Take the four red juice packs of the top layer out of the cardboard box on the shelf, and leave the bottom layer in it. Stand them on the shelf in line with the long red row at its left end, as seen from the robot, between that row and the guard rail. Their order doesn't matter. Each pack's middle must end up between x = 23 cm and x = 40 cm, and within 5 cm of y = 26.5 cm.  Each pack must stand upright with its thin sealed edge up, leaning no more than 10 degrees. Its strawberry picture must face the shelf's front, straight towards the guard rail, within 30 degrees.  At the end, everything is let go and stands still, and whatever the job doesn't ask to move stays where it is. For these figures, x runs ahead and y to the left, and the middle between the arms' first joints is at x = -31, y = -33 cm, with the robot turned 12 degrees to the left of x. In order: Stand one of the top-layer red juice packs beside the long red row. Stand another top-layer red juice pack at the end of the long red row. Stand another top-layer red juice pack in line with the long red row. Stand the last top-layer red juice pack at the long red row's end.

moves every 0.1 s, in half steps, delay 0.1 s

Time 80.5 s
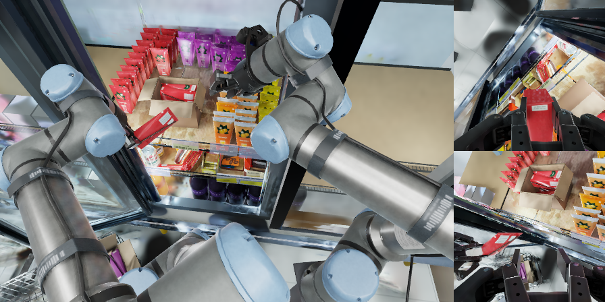C555 R493632387445576535583549525048 L427666374513592538434479573030

L464488485560436484490
L468492488553448489490
L475496491543460492490
L481498492532470496490
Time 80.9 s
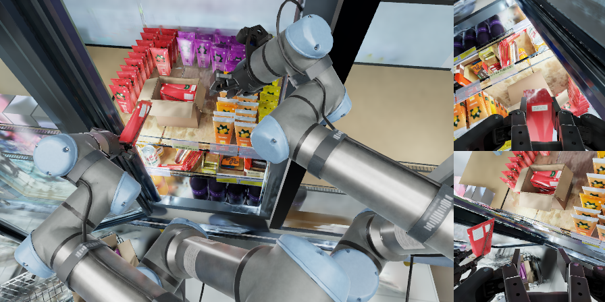C555 R493632387445576535583549525048 L422664372502574567414467539030

L487498496520482497490
L494498499508492499490
hold
hold
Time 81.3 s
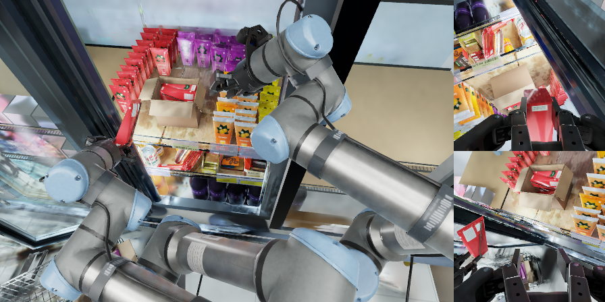C555 R493632387445576535583549525048 L420664371495566575410465525030

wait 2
R492498503
R471494508492504499500
R438486516481508496500
R406484523471512494500
R380484524467516492500
